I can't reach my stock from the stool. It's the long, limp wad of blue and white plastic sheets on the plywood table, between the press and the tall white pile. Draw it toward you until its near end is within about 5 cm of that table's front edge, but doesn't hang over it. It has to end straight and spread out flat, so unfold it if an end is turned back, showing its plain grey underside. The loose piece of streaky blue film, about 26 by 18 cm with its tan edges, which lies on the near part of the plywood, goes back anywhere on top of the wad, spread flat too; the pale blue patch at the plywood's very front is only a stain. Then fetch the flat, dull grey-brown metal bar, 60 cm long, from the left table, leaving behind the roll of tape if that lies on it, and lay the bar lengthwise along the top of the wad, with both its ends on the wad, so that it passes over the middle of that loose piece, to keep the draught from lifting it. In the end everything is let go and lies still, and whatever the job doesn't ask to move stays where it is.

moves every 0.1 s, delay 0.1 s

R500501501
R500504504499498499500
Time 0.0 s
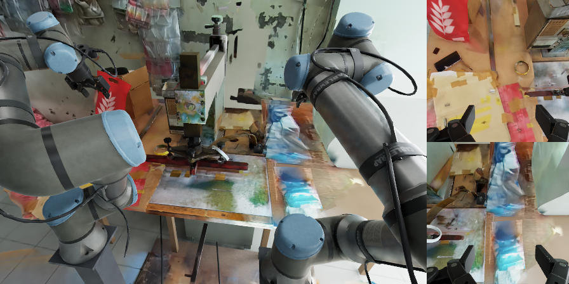C534 R586590433505587549599500489088 L384593457508589545599499485088

R500508509498495497500
R500513514496491495500
R501517519495489494500
R501522523494487493500
R502525526494485492500
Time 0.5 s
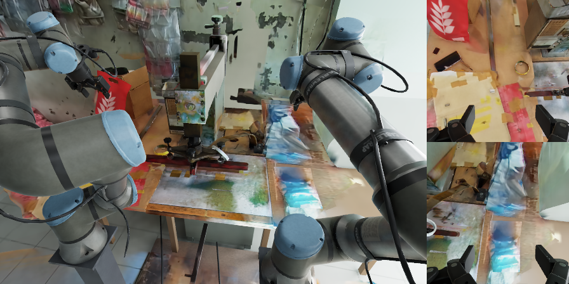C534 R586596440506589545600492503088 L384593457508589545599499485088

R502530527493482491500
R504536528492480491500
R504540529491478491500
R506544530491477492500
R506548529491476492500
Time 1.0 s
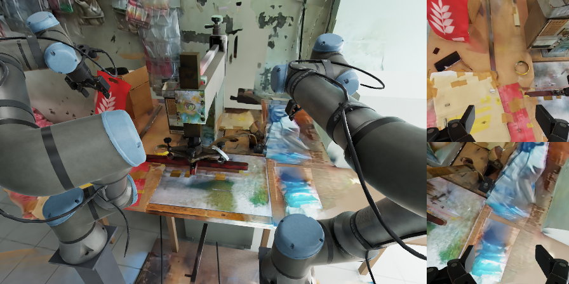C534 R587610451506593537593481533088 L384593457508589545599499485088

R508552527490475493500
R508555525490474493500
R509556523490474494500
R510557521490474494500
R511559517490474495500
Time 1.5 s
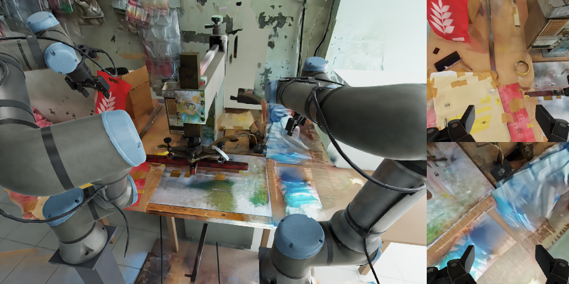C534 R590634463504597524569479569088 L384593457508589545599499485088

R511560514490475496500
R510558510491475498500
R510556507491476499500
R510554504492478499500
R509551503493480500500
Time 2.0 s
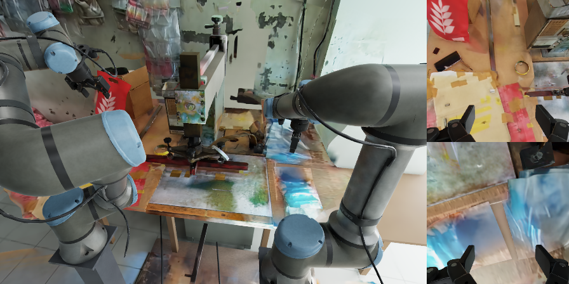C534 R595661469502599511535489593088 L384593457508589545599499485088

R508547501493481500500
R508541499494483501500
R507535498495486500500
R506527498497489501500
R503521498497492501500
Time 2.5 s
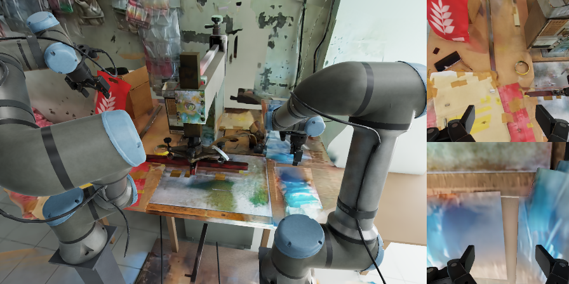C534 R598680469501600502509498600088 L384593457508589545599499485088

R502513498498495501500
R501506500
hold
hold
hold
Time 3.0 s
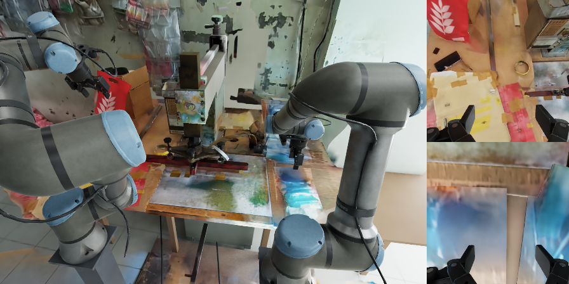C534 R599684469500600500503500600088 L384593457508589545599499485088

hold
R500501500500500500485
R500502499500500500485
R499502498500500500486
R499503497500500500484
R499503498500500500484
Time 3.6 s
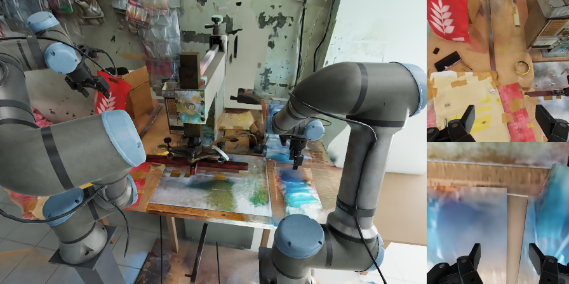C534 R599685468500600500503500600071 L384593457508589545599499485088

R499502499500501500485
R498502498500501500485
R498503497500500500485
R498503498500500500486
R499502499
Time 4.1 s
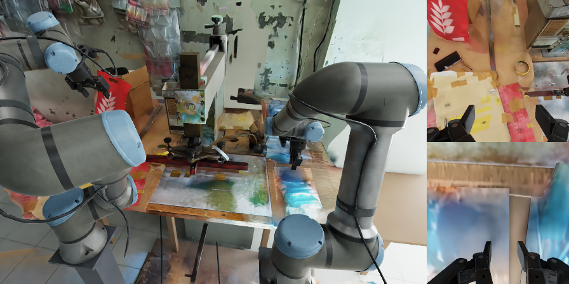C534 R599686468500600500504500600042 L384593457508589545599499485088

R499502499
R500503499
R500503500
R500503500
R500502499
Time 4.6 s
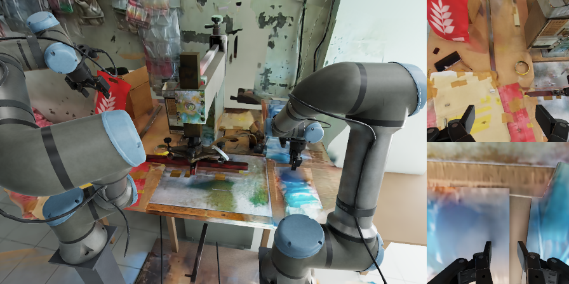C534 R599687468500600500504500600042 L384593457508589545599499485088

R500502499
R499503499
R500503499
R500503499
R500503499
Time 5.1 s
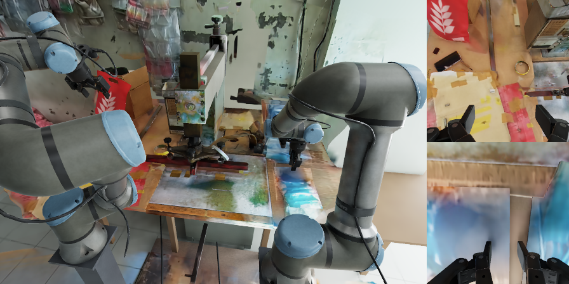C534 R599688468500600500504500600042 L384593457508589545599499485088

R499502499
R499502499
R500503499
R500503500
R500503499
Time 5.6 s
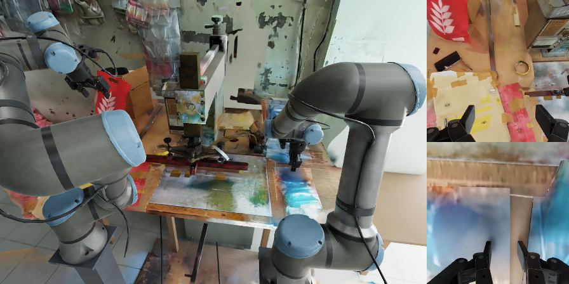C534 R599688468500600500504500600042 L384593457508589545599499485088

R500500500
hold
hold
hold
R500499500
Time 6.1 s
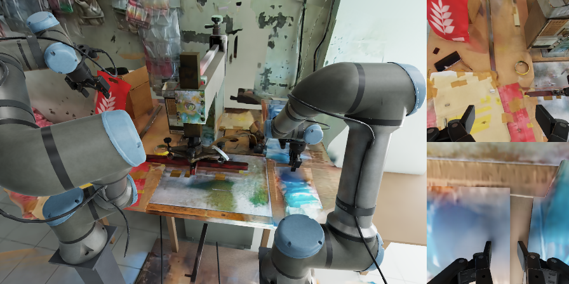C534 R599689468500600500504500600042 L384593457508589545599499485088

R500497500
R500497500500500500460
R500497500500500500460
R500499500500500500461
R500499500500500500477
R500499500501500500491
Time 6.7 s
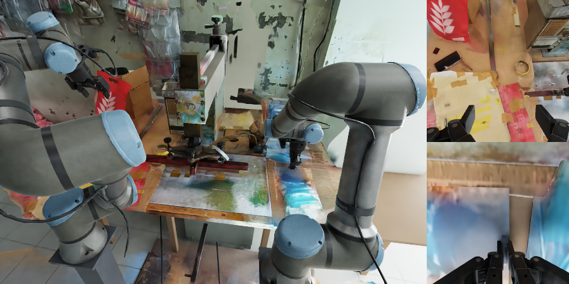C534 R599688468500600500504500600009 L384593457508589545599499485088

R500499500501500500491
R500500500500500500491
hold
hold
hold
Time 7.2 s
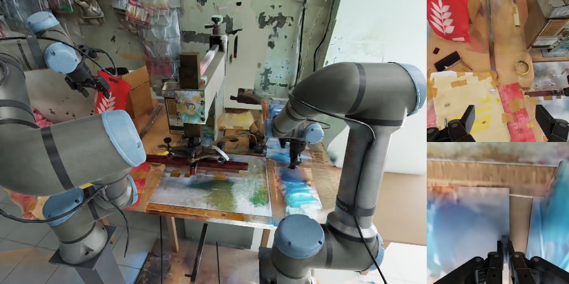C534 R599688468500600500504500600009 L384593457508589545599499485088

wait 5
R500486502
R500472503
R502454515501501500491
R503447524501502500491
R504442533501503500491
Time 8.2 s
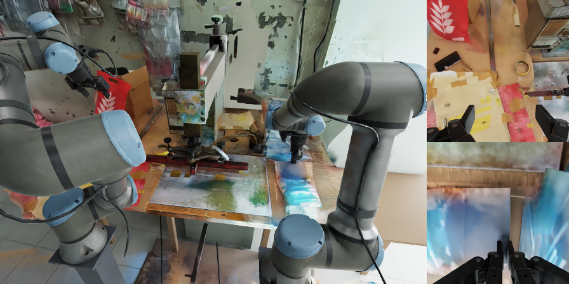C534 R599677470500600500504500600009 L384593457508589545599499485088

R504442533
R505441534501503500491
R505442534500503500491
R504443534500504500491
R504443534
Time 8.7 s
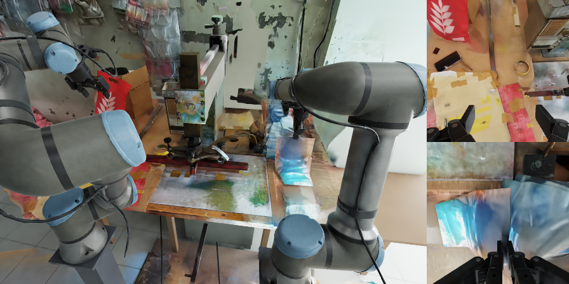C534 R600648487500600500509500600009 L384593457508589545599499485088

R503464521
R501484509
hold
hold
hold
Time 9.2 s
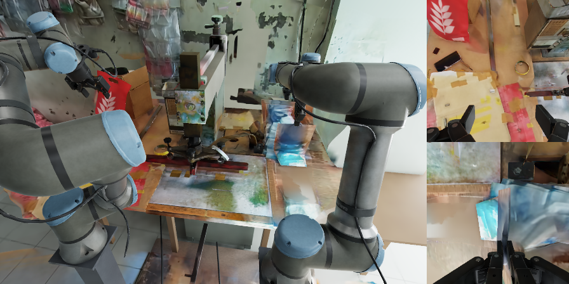C534 R601640492500600500511500599009 L384593457508589545599499485088

R500500505
R502501515
R503505531500501500491
R505509546
R507515558500502500491
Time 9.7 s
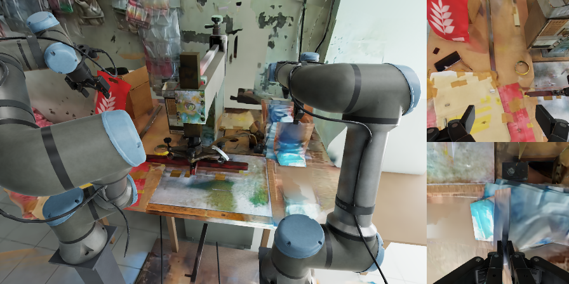C534 R601641500500600500511500599009 L384593457508589545599499485088

R508521566
R509529569500503500491
R509536570
R510542568500503500491
R509547563
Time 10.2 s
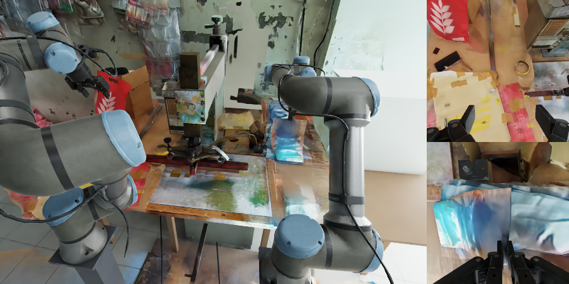C534 R605654533500600500514500599009 L384593457508589545599499485088

R509550556500502500491
R508550547
R507547538499502500491
R506541529
R505532520
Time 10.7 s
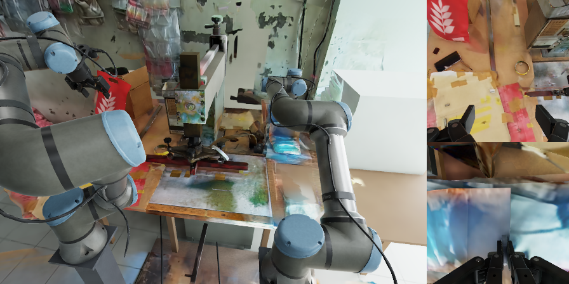C534 R607676554500600500517500599009 L384593457508589545599499485088

R503521511
R502509505
R501503501
hold
hold
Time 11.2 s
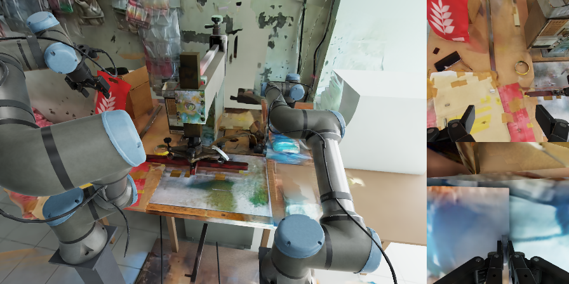C534 R608681557500600500517500599009 L384593457508589545599499485088

hold
hold
R500502500500501500532
R500504500500501500532
R500503500500501500532
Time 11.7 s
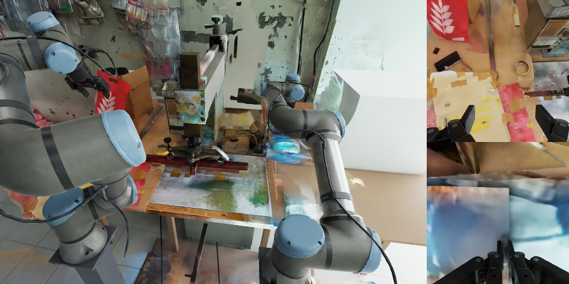C534 R608681557500600500517500598015 L384593457508589545599499485088

R500501499500500500520
R500487499500500500508
R500475498
R498464490
R497462483
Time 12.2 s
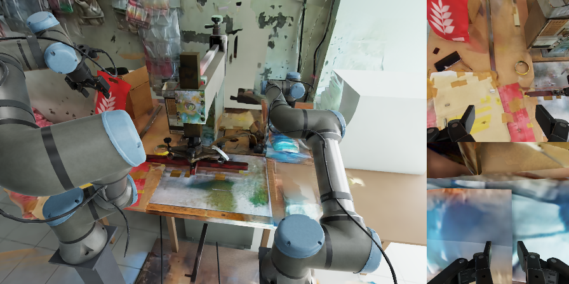C534 R608677556500600499518501598041 L384593457508589545599499485088

R496461473
R495461469
R495475478
R497487492
R499498501
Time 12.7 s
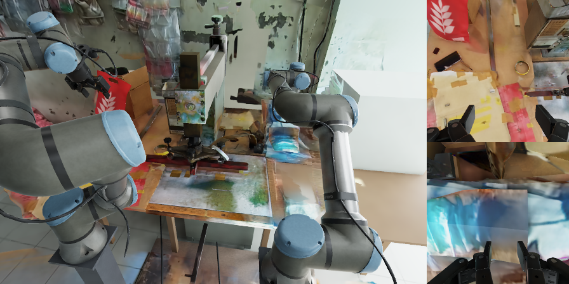C534 R607662546500600500518500598041 L384593457508589545599499485088

hold
hold
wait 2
R499501499
R497502496
R494503491
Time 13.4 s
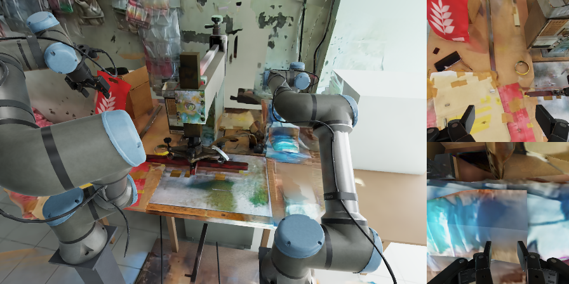C534 R607663546500600499518501598041 L384593457508589545599499485088

R492503486501500500500
R490505480502500500500
R488508474
R486509467502500499500
R485511461
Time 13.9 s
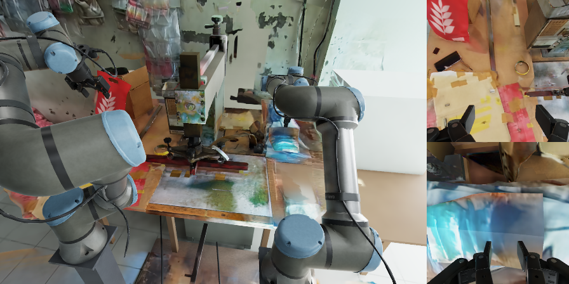C534 R603666537500600501518499598041 L384593457508589545599499485088

R485513454502500499500
R485515448502500500500
R485516443503500500500
R486516440
R487517438502500500500
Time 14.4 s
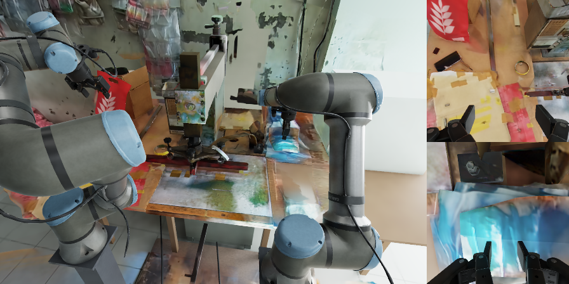C534 R596675511501600504518496598041 L384593457508589545599499485088

R488516439
R490515441502500499500
R492513448
R494511456
R495508467
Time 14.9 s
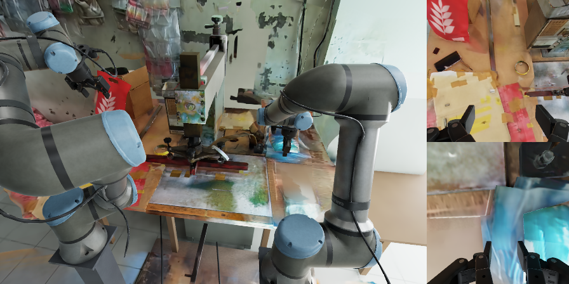C534 R592682487502600506518494598041 L384593457508589545599499485088

R497504479501500500500
R499501491
hold
hold
hold
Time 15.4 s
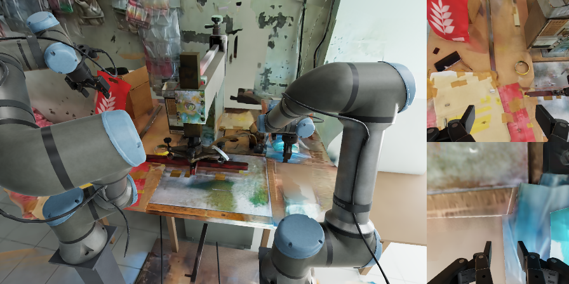C534 R592684480502600506518494598041 L384593457508589545599499485088

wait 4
R500500501
R500501502
R500501502
R501503502
R501503502
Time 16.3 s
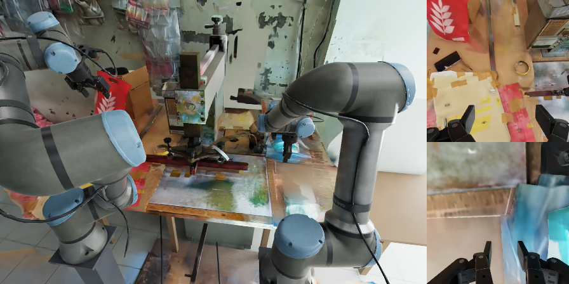C534 R592683480502600507518493598041 L384593457508589545599499485088

R501503502
R500503502
R501503501
R501503501
R501503501
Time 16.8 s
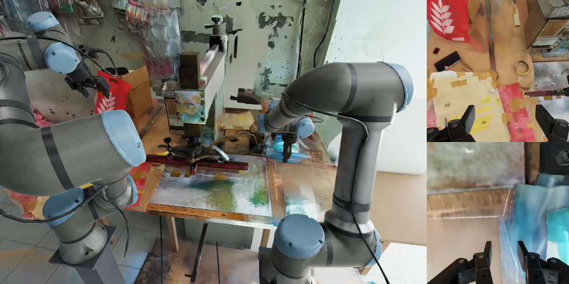C534 R592684481502600507518493598041 L384593457508589545599499485088

R501503502
R501503502
R501503501
R500504500
R500504500
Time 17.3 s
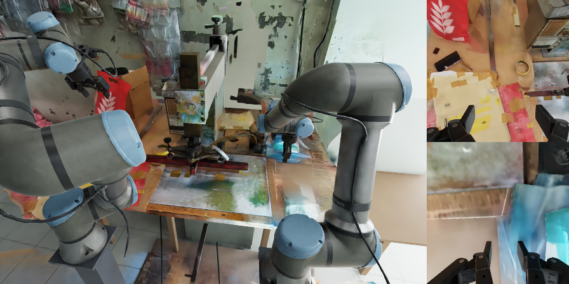C534 R592685482502600507518493598041 L384593457508589545599499485088

R500504499
R500505499
R500504499
R500504499
R500504499
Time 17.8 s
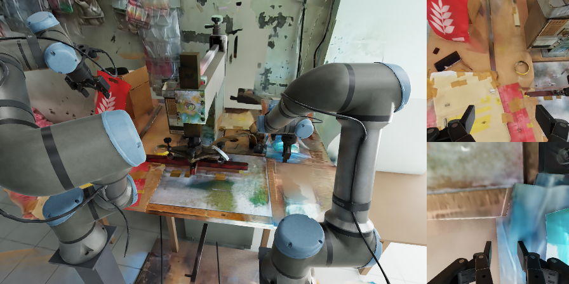C534 R592686482502600507518493598041 L384593457508589545599499485088

R500504499
R500505498
R500505498
R500505498
R500500500
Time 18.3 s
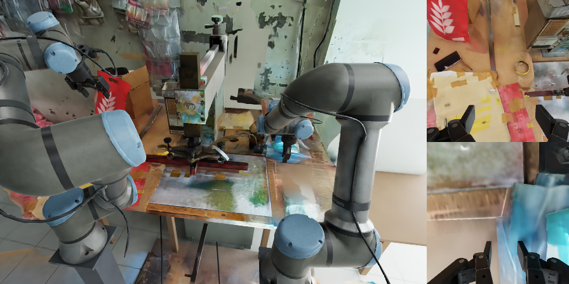C534 R592686482502600507518493598041 L384593457508589545599499485088

hold
hold
hold
R500500500
R500498500
R500498500501500500460
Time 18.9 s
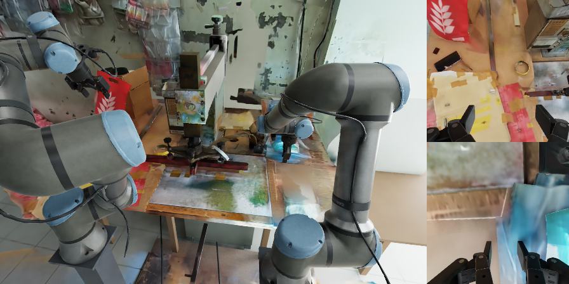C534 R592686482502600506518493598041 L384593457508589545599499485088

R500499500501500500460
R500500500501500500461
R500500499500500500477
R500500499500500500493
hold
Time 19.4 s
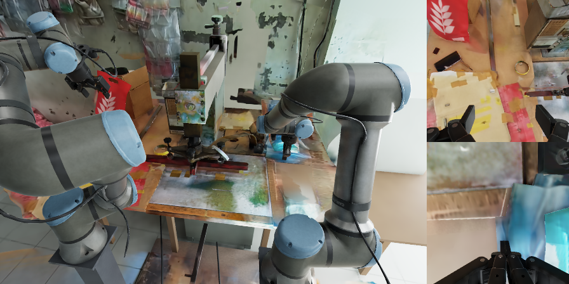C534 R592686482502600507518492598001 L384593457508589545599499485088

hold
hold
hold
hold
hold
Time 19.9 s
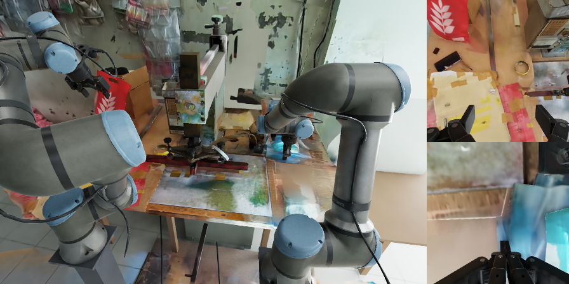C534 R592686482502600507518492598001 L384593457508589545599499485088

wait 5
R500500500500500500527
R500500500500500500527
R500500500500500500525
R500500500500500500512
hold
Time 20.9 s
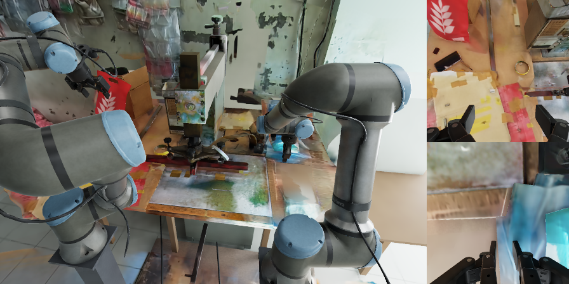C534 R592686482502600507518492598027 L384593457508589545599499485088

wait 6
R500501500
R500502499
R500502499
R500503499
R500503499
R500503499501500500500
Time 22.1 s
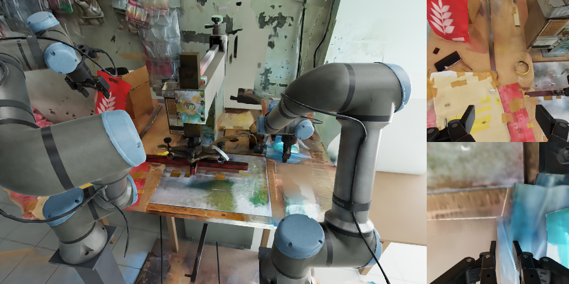C534 R592686482502600508518492598027 L384593457508589545599499485088

R500504498
R500504498
R499502499
R500500500
hold
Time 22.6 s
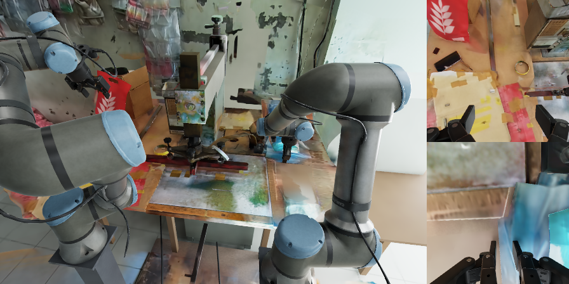C534 R592687482502600509518491598027 L384593457508589545599499485088

hold
hold
hold
R500500500500500500495
R500501500500500500495
R500501500500500500495
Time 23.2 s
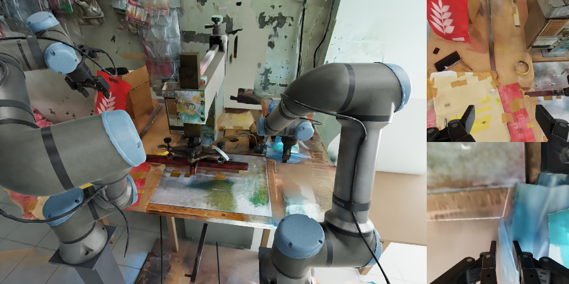C534 R592687482502600509518491598022 L384593457508589545599499485088

hold
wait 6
R500504500500500500494
R500504500500500500494
R500503499500500500495
R500502498
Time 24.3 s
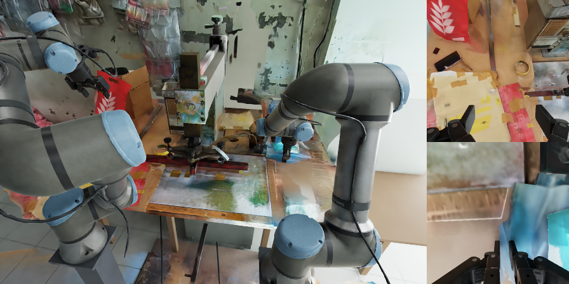C534 R592688482502600509518491598016 L384593457508589545599499485088

R500501498
R500501498
R500501498
R500501498
R500501498
R500501498
R500500498499500500494
R500499498499500500494
R500499498499500500495
R500497498
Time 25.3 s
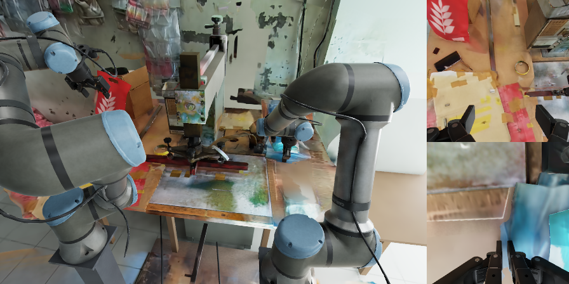C534 R592687482501600509518491598011 L384593457508589545599499485088

hold
R500498499
hold
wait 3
R500502500501500500494
R500503501501500500494
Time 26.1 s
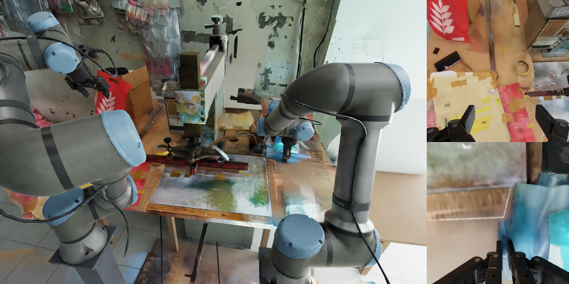C534 R592687481502600509518491598011 L384593457508589545599499485088

R500502501500500500495
hold
hold
hold
hold
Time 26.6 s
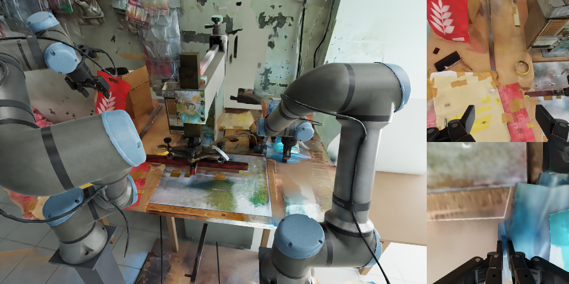C534 R592687481502600509518491598010 L384593457508589545599499485088

hold
hold
R500502501500500500490
R500502501
R500502501
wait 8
R500501500
R500500500
hold
hold
R500499500
R500498499
R500497499
R500498499
hold
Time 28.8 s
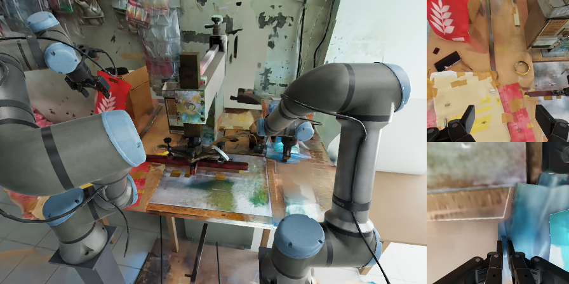C534 R592687481502600509518491598010 L384593457508589545599499485088

hold
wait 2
R499492489499497500490
R498485479498493500490
R497487476498494501490
R497495481499497501491
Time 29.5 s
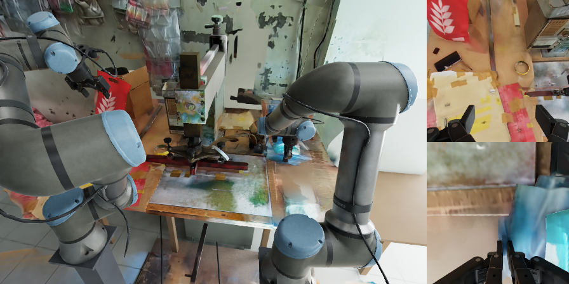C534 R592684477501600507513493599009 L384593457508589545599499485088

R498500484
R499500484
R498500485
R498500484
R498500484
